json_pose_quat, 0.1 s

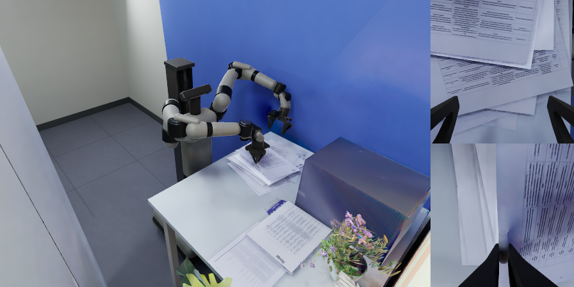R 405 89 102, 0 5 -100, 10 99 5, 8. L 302 354 125, 2 -42 -91, -100 -4 -1, 87. Base. Camera 1097 -744 933, -64 53 -56, 64 77 0
{"right": {"position": [0.405, 0.089, 0.102], "rotation": [0.001, -0.049, -0.999, -0.024], "gripper": 0.008}, "left": {"position": [0.302, 0.354, 0.125], "rotation": [0.148, 0.703, -0.678, 0.159], "gripper": 0.087}, "base": [0.000, 0.000, 0.000]}

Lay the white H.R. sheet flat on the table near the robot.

{"right": {"position": [0.410, 0.083, 0.133], "rotation": [-0.006, -0.073, -0.995, -0.068], "gripper": 0.000}, "left": {"gripper": 0.090}, "base": [0.000, 0.000, -0.001]}
